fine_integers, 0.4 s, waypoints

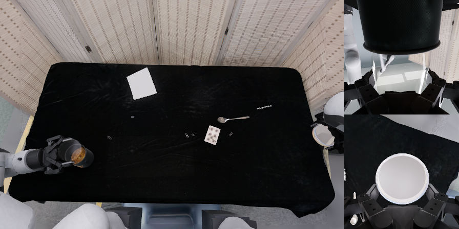R 358 -542 205, 0 0 -100, -95 -32 0, 82. L 281 392 158, 23 -96 14, 97 23 2, 80. Camera 133 -9 861, 41 2 -91, 4 -100 -1
35808,-54153,20537,25460,-18369,-37,8173,28129,39212,15774,9584,11829,-10695,8044

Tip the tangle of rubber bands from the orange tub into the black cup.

35769,-54163,20525,25616,-18239,-11,4200,28129,39212,19374,10778,10320,-8681,4051
